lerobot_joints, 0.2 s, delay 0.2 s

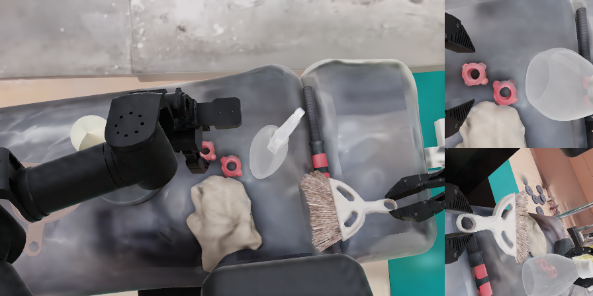R joints -26 -93 80 -97 -54 -27 65, 197 -304 102, -18 84 -52, 93 -3 -36, 28. L joints -58 38 -78 -119 -6 71 -69, 363 57 78, -3 -19 -98, -99 10 1, 66. Camera 147 43 1085, 20 -2 -98, -12 -99 0
{"right_j1.pos": -25.5, "right_j2.pos": -93.2, "right_j3.pos": 80.1, "right_j4.pos": -97.2, "right_j5.pos": -53.6, "right_j6.pos": -27.2, "right_j7.pos": 64.9, "right_grip.pos": 26, "left_j1.pos": -57.6, "left_j2.pos": 38.1, "left_j3.pos": -77.9, "left_j4.pos": -119.1, "left_j5.pos": -5.6, "left_j6.pos": 70.9, "left_j7.pos": -69.0, "left_grip.pos": 61}

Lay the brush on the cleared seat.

{"right_j1.pos": -21.8, "right_j2.pos": -85.3, "right_j3.pos": 84.4, "right_j4.pos": -73.9, "right_j5.pos": -54.9, "right_j6.pos": -45.6, "right_j7.pos": 58.5, "right_grip.pos": 0, "left_j1.pos": -57.7, "left_j2.pos": 37.8, "left_j3.pos": -78.0, "left_j4.pos": -118.5, "left_j5.pos": -5.6, "left_j6.pos": 70.9, "left_j7.pos": -69.0, "left_grip.pos": 62}
